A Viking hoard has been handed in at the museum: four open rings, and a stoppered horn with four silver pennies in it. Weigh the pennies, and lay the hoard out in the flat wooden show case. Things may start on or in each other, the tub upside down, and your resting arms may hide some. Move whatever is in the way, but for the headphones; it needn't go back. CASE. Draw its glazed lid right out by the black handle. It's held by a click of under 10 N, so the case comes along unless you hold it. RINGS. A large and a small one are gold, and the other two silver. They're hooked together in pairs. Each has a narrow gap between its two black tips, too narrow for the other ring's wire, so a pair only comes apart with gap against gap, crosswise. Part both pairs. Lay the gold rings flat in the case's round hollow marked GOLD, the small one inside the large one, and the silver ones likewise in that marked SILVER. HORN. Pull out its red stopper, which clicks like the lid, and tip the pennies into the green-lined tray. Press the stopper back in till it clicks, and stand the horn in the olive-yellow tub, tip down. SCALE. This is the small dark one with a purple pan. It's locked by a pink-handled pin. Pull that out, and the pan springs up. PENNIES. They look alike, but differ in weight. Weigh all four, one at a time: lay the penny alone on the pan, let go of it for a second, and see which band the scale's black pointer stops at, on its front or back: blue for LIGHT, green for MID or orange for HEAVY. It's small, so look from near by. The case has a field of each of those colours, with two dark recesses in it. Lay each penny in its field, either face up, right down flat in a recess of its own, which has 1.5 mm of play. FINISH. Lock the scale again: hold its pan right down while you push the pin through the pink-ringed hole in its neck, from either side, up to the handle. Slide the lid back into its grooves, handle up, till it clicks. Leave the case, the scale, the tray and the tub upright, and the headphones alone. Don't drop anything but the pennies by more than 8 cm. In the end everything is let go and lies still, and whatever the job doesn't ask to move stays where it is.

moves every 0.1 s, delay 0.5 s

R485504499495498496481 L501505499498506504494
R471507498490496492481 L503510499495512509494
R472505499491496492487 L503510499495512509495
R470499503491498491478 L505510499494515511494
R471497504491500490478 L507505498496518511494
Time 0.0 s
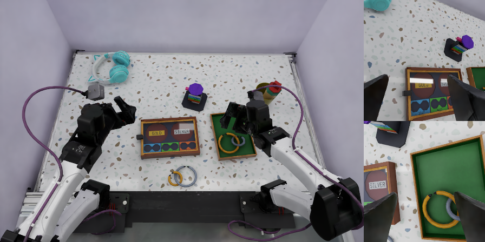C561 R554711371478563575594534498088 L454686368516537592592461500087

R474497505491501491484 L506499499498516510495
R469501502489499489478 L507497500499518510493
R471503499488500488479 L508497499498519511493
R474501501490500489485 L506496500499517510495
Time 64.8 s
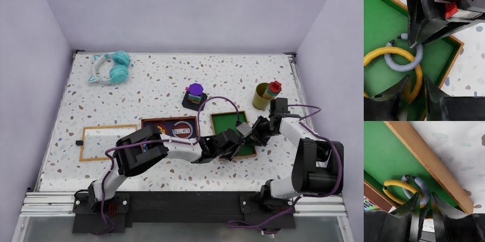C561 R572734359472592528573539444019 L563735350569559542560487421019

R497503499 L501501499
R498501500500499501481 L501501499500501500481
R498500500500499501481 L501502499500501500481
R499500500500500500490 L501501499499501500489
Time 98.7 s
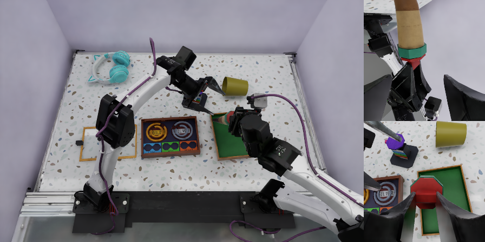C561 R552685363492537593599516502030 L539685372579556474552463577076

R500493502
R499496501
R499498500
hold
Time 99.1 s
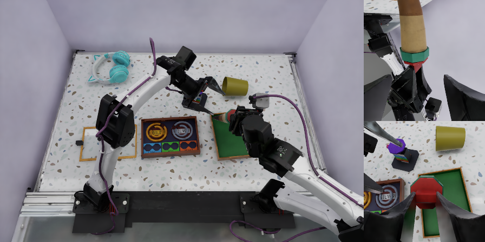C561 R553683363492533594598518502030 L539685372579556474552463577076

hold
L509507497499501498500
L519515495498503497500
L527520493498504496500
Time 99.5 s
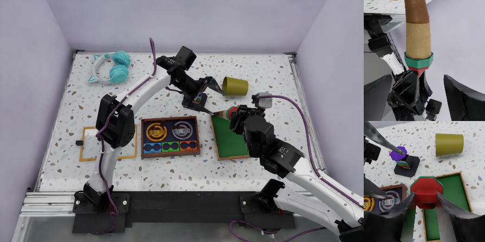C561 R553680364494530595598520500030 L539685372579556474552463577076

L528521492498504496500
L523513494498503496500
L517504496499501495500
L514500497500500495500
L513500497500500496500
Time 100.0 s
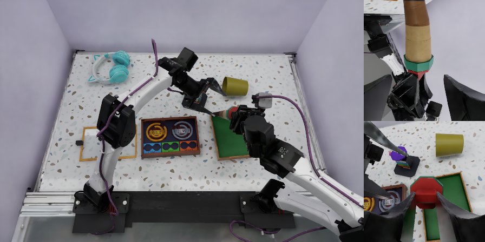C561 R553680363494529595598520500030 L542687371579555473552463577076

L512500496500501496500
L511499497500501497500
L509501498
L508502498
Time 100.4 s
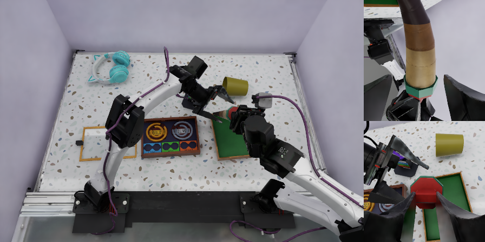C561 R553680363494529595598520500030 L549694369578555470554465576076

L509501499
L507500499
L505500500
L503499501
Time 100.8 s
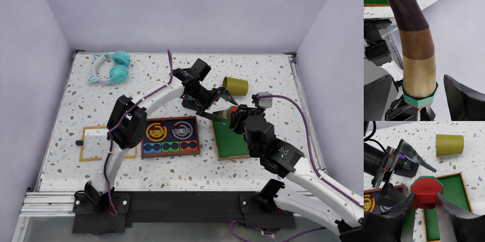C561 R553680364494529595598520500030 L552695368579554470554464576076

L502499501
L501498501
L501499501
hold
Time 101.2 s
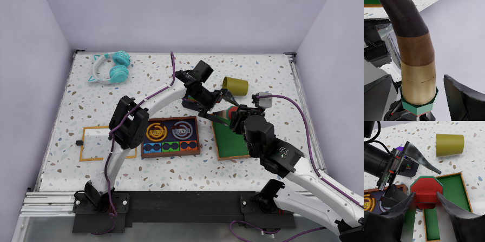C561 R553680363493530595598520501030 L554696367579553469554464576076

L500499500500500499460
L500500500500500499460
L500500499500500499460
L500499500500500500460
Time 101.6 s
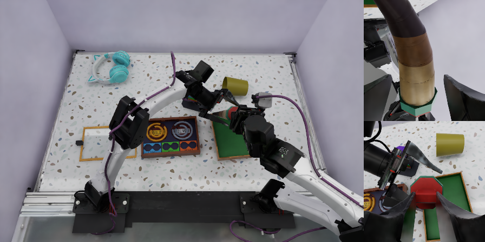C561 R553680363493530595598520501030 L554696367579553469554464576076

L499498501500500500460
L499498501500500500460
L499498501
L499498501
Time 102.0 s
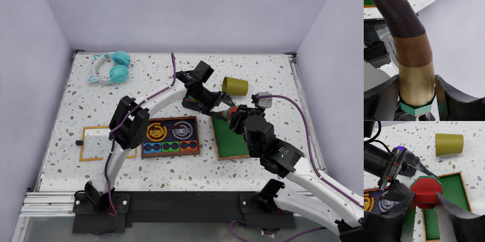C561 R553680363494530595598519500030 L555696367580552469553463576049

L499498500
L500498500
L500498500
L500498500
L500498500
L500498500
L500498500
L500498500
L500498500
hold
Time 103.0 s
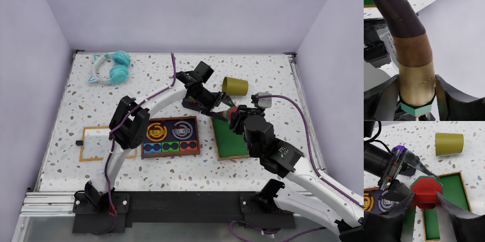C561 R553680363494530595598519501030 L555696367580552469553463576049

hold
R500500500500500500521
R500500500500500500521
R500500500500500500520
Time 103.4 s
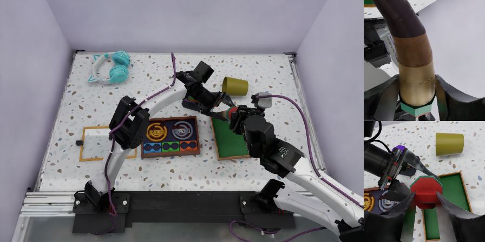C561 R553680363493530595598519501030 L554696367579552469554464576049

R501505499 L501498501
R502510498497500497500 L501498501
R502510498497500497500 L501498501
R502510498497500497500
R503506484497500497500
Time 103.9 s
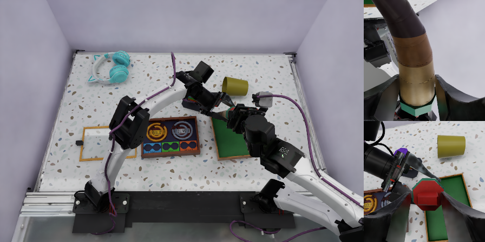C561 R553678364492528596598522502048 L554696367579552469554464576049

R504501470497500497500
R505499472497501498500
R511489471496503497500
R515484471494505495500
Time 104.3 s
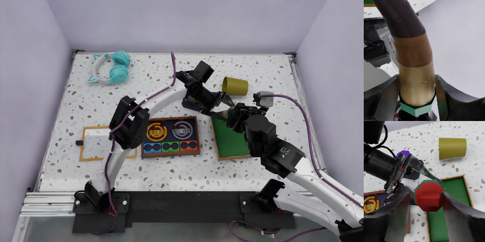C561 R552677364492527596597522502049 L554696367579552469554464576049

R514485469493505493500
R513491475491503491500 L485500500
R517499485490505488500 L470501501501499500490
R517505493492505489500 L471501498
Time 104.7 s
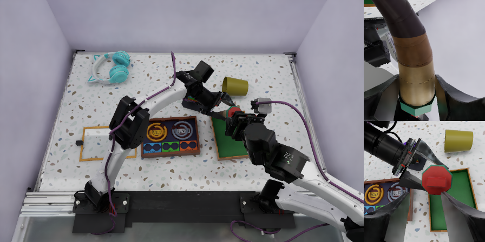C561 R550677356486529595597522507049 L554696367579552469554464576049

R514504495494504490500 L461494499
R512503495495503492500 L458481498503500496490
R509499496495502493500 L452477493503501495490
R503503506494500494508 L448477491502501495490
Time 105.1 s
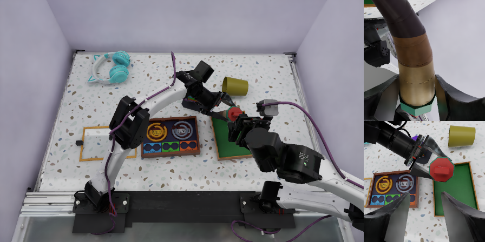C561 R549669347483534592597522509049 L554697367579553469554464576049

R498510516492497494508 L447481489501502496490
R494515523491495493506 L447486486499502496490
R486516529491491494508 L448488484499503497490
R477518533491488495508 L447489483498503497490
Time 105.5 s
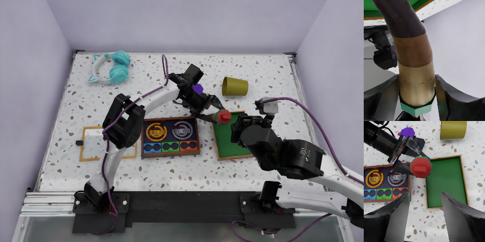C561 R551669346488541590599516506049 L544702367578555470554467577049

R474519537492486496506 L448487483498503497490
R478512526495488498500 L462487483497502497490
R478510527496488499508 L462487481497502497490
R479507529496489500508 L460487479496503497490
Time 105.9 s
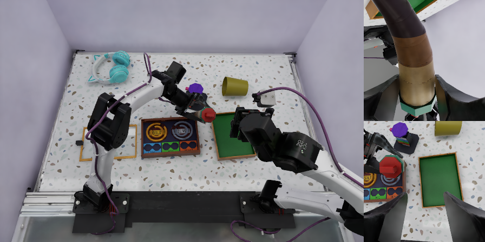C561 R552671351491549587599511504058 L529700368579555472553464577049

R479510538494490499505 L453488479496502497490
R482507530496492499500 L461488482496501497490
R481508529496491499508 L461488480495501497490
R482507531496490500508 L461488478495502497490
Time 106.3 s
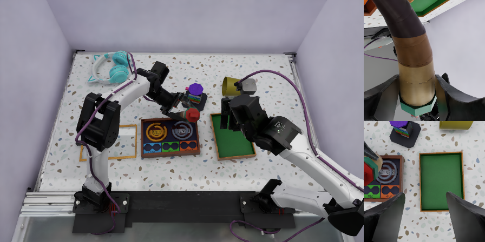C561 R547680360489560579599504511065 L516700368578556473553463576049

R481508540495490499506 L455488478495502497490
R485508531497492499500 L463489480494501497490
R484509529496492499507 L467488479495501497490
R484509530496491499507 L471489476494502497490
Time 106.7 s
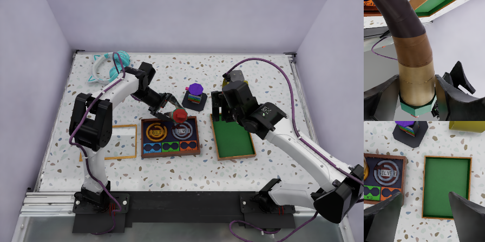C561 R542685369485567573598503517073 L505700367578556473553462576049

R482509540494491498505 L468489476494502498490
R488511530495493498500 L473489479494501498490
R489514527494492497500 L483490480494500499490
R490514525493492497500 L493491480493501499490
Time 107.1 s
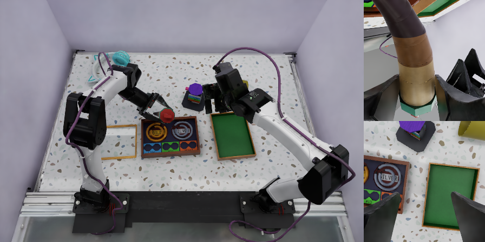C561 R537690378482573566597502524080 L493700367579556474553461575049

R486513534492491497500 L496492481493501500490
R492514525493493497500 L497491482493500500490
R493519521491493496500 L497492483493500500490
R495517518490493495500 L497492485494500500490
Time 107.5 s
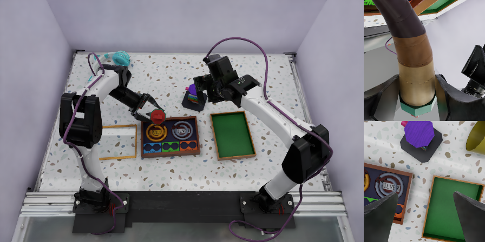C561 R532694389480577561595502530085 L486699366579554473553459574049

R492514524491493496500 L498493490495500500490
R494517521491493496500 L499496495497499500490
R501515508492495496500 L499499498
R503514503494496497500
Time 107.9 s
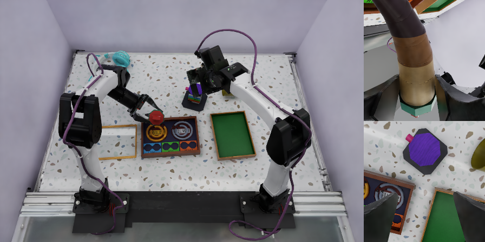C561 R527699399477581555593502536085 L485699364579554472554460574049

R504511501496497498500
R502511504497498499500 L500499502
R502512506497499499500 L501499502
R502511506 L501499502
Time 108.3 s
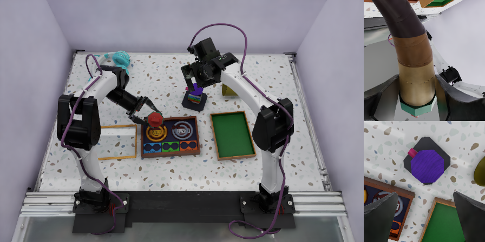C561 R522703407477584549591502541085 L484697361579553469554463575049

R502510506
R502508506
R502508506
R502506506
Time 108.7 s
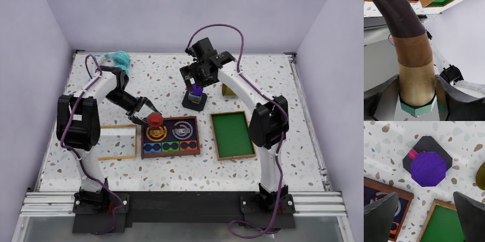C561 R521706408477586545590501543085 L484697361579553469554464576049

R503504505
R503502505
R503500505
R503500505
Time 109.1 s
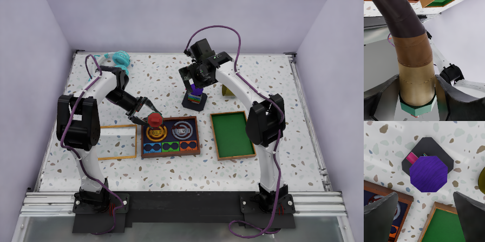C561 R521710409478587544590501543085 L484697361579553469554464576049

R503500504
R502500504
R501500503
hold
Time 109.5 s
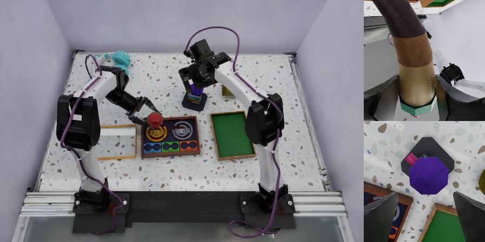C561 R521711410478588543590501543085 L484697361579553469554464576049

hold
hold
hold
R498508503
R495516507500499500500
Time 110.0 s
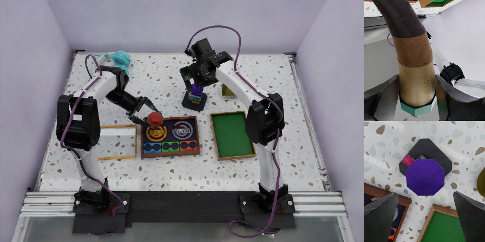C561 R522711411478587543590502543085 L484697361579553470553464576049

R494522510
R494526510
R495520508
R495511508
R497504505
R498501503
hold
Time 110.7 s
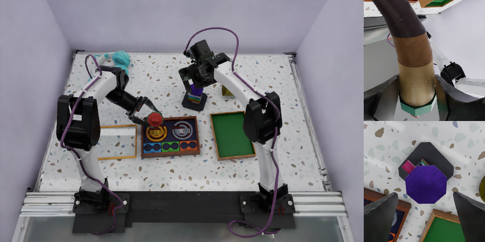C561 R520715413477588543590502544085 L484697361579553470553463576049

hold
hold
hold
hold
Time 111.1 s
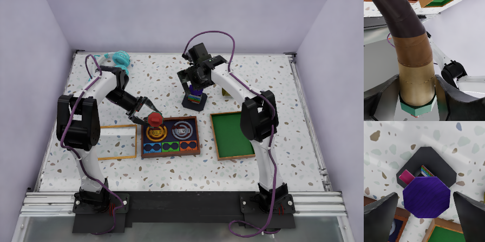C561 R519720414477588542590502544085 L484697361579553470553463576049

hold
R500500499499500501460
R500500499499500501460
R500500499499500500460
R500500499500500500460
R500500499500500500460
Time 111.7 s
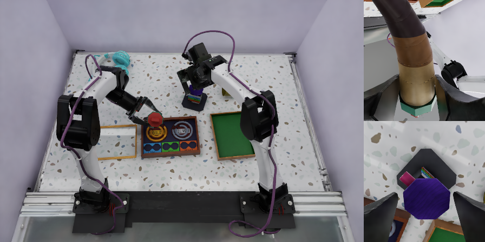C561 R519720415477587543590502544085 L484697361579553470553463576049

R500500499500500500460
R500492499
R500483499
R500474499
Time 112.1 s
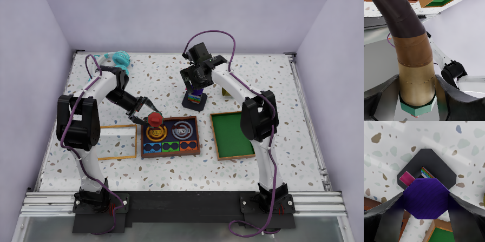C561 R519720415476587543589502545062 L484697361579553470553463576049

R500466499
R500467499
R499469501503500502490
R498474504505500503490
R497476505505500503490
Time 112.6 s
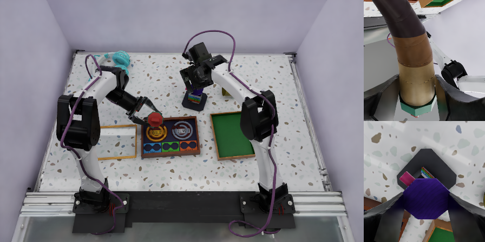C561 R519720415477588542589502545062 L484697361579553470553463576049

R496475507506500503490
R495475507506500503490
R495476507506500503490
R496481506505500503490
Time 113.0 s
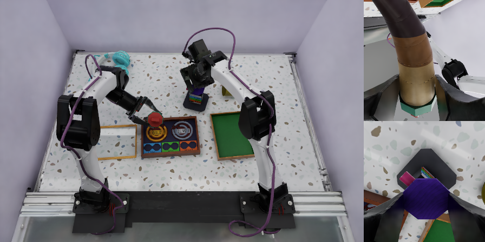C561 R520717413479590538590502544062 L484697361579553470553463576049

R498487503504500502490
R499490501503500502490
R499490501
R499491501
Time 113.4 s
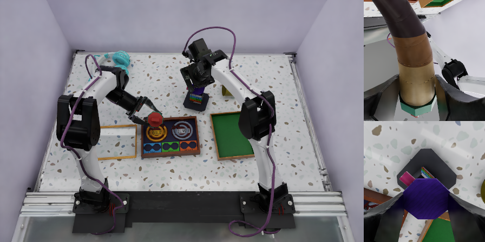C561 R520716413478590539590502545062 L484697361579553470553463576049

R499491501
R499492501
R499496501
hold
R500506499
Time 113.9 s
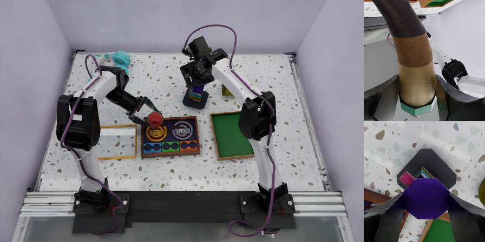C561 R520714414478589540589502545062 L484697361579553470553463576049

R501507499
R501506499
R500503500
R500503500
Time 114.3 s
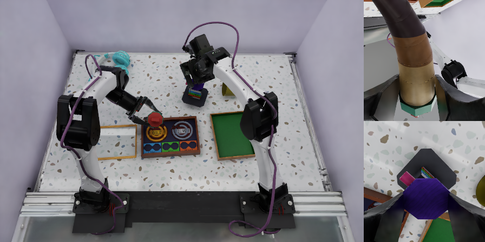C561 R519710415476587543589503545062 L484697361579553470553463576049

R500503500
R500503500
R500502500
R500502500
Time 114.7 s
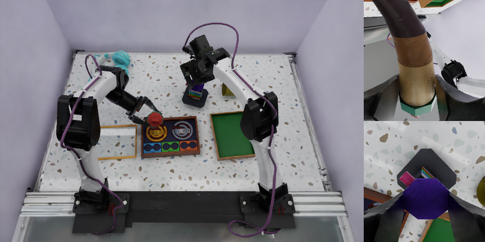C561 R519711415476587543589503545062 L484697361579553470553463576049

hold
R501496487499498499490
R502490473499496499490
R502488472500496499490
R504478466501495500490
R500470465504494502490
R500472458503493502490
R499479468502494501490
R497486468502494501490
R496493466501493500490
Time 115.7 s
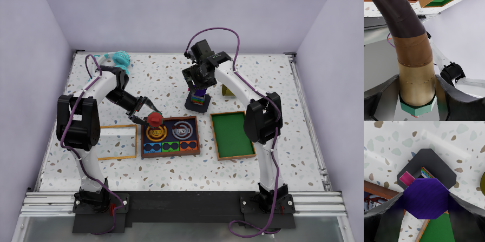C561 R522713409478589539589502545062 L484697361579553470553463576049

R499499455500492499490
R499497464499493499490
R496494466501494500490
R495494467502494500490
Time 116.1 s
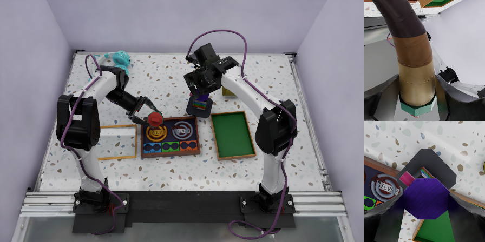C561 R523706398475588540587503549062 L484697361579553470553463576049

R497499458501493499490
R498500465500495498490
R498499467501495499490
R499500467501496499490
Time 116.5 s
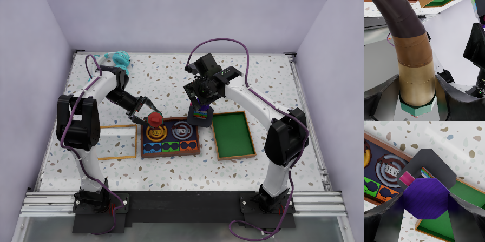C561 R523704386472588538583503555062 L484697361579553470553463576049

R500503458500496499490
R499502466499497498490
R498501467500497499490
R499502467500497499490
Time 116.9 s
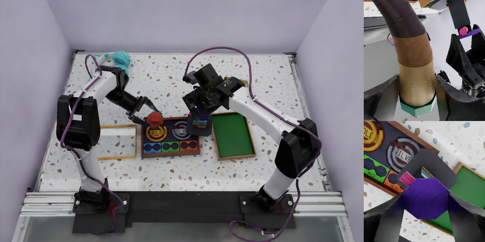C561 R521703374468587537579503561062 L484697361579553470553463576049

R501506458499497498490
R501505466499498497490
R500503467499498498490
R502505466499499497490
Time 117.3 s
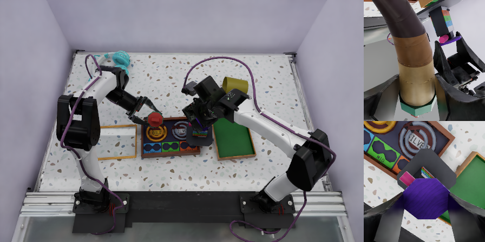C561 R521702362465587535575503566062 L484697361579553470553463576049

R504507459499498496490
R503507468499499496490
R502511468498499496490
R503518469499501495490
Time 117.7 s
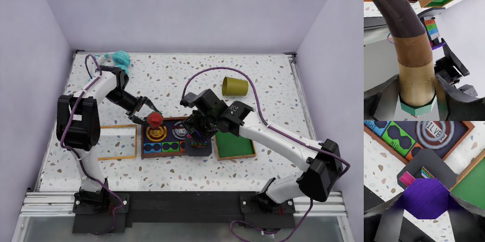C561 R519701351461586533570504571062 L484697361579553470553463576049

R503522468499501494490
R500528475500501495490
R497528488500503497490
R497529499502505498490
